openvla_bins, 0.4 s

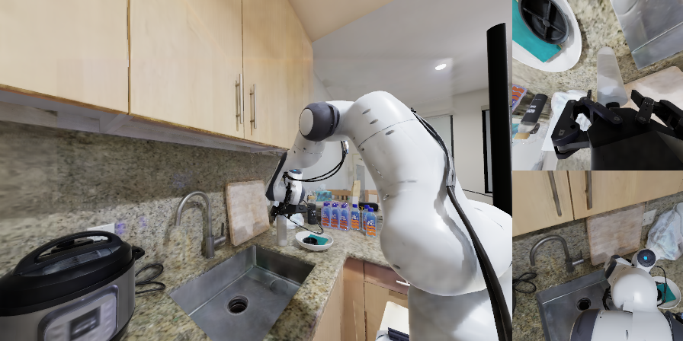R 151 295 970, -11 85 52, -97 2 -23, 88. Camera 590, -2 -100 1

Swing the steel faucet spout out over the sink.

129 95 80 118 128 126 255
